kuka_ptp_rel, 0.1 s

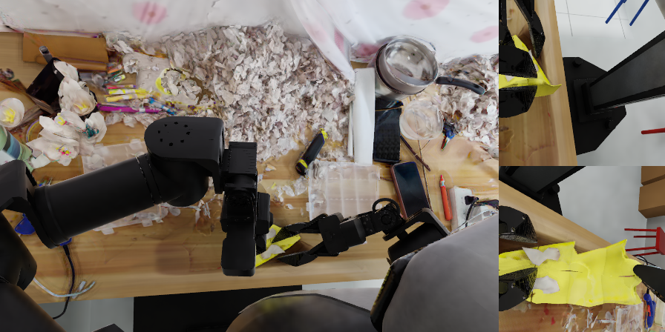R joints 21 -33 17 -109 17 -8 72, 155 -63 15, -21 76 -62, 96 27 0, 34. L joints -41 43 -70 -118 -15 -29 -88, 154 34 128, -45 -21 -87, 9 96 -28, 9. Camera 151 200 860, 23 -23 -95, -5 -97 22

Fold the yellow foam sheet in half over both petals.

R: PTP_REL {A1 -0.12, A2 0.12, A3 0.17, A4 0.07, A5 -0.05, A6 0.26, A7 0.14}
R: GRIP(22.6)
L: GRIP(5.9)
